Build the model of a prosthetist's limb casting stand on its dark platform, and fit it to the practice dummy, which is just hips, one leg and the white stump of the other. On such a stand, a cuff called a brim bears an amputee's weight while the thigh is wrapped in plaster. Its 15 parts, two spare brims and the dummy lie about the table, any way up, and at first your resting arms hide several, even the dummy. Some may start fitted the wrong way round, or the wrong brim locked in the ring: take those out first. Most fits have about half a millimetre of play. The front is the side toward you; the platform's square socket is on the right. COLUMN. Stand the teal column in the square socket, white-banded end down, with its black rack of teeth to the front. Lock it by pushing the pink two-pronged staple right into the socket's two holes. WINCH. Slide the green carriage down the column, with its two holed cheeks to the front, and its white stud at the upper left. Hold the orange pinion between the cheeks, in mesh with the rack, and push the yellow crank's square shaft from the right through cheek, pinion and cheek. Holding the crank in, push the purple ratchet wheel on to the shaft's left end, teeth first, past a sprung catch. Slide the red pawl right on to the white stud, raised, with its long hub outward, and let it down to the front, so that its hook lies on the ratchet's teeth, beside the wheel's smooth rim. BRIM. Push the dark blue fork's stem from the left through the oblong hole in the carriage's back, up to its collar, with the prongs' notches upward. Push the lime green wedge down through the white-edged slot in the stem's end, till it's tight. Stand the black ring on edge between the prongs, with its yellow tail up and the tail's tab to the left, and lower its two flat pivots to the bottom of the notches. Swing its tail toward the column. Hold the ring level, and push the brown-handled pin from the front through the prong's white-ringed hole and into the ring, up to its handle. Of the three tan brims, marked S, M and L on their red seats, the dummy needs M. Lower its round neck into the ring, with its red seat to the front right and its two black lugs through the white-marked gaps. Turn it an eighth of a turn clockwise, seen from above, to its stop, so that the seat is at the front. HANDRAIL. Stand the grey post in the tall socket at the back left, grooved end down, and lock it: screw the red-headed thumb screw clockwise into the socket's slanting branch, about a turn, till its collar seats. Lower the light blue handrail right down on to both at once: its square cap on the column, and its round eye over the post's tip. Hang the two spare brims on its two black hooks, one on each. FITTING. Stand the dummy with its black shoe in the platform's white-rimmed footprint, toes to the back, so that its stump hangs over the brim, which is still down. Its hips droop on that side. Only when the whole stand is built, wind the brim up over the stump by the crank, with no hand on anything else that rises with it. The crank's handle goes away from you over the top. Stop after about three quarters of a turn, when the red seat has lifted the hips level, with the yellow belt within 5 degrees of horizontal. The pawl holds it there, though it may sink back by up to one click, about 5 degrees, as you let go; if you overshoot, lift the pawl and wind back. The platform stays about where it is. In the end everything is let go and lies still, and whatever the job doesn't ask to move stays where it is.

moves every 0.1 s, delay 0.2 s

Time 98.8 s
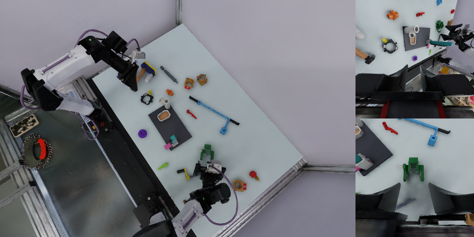C575 R541727258513549586599500485085 L454689344564572472541437434035

R500510518498500500500
R501513523
R505511523
R512504518501503498500
R516499516502504497500
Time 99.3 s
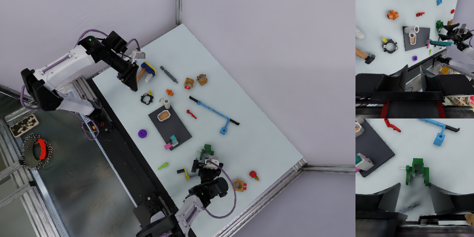C575 R538731262509551585599502488085 L454689344564572472541437434035

R516495513503503496500
R516492512503503495500
R515490509503502495500
R514490507502502496500
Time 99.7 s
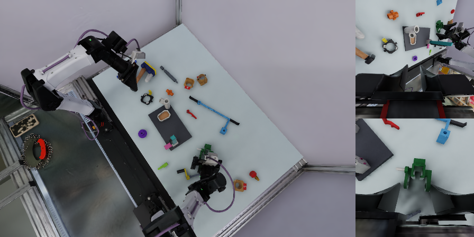C575 R538735265509552585599503487085 L454689344564572472541437434035

R512491506502502497500
R512492506501502497500
R511492505501502497460
R510493505501501497460
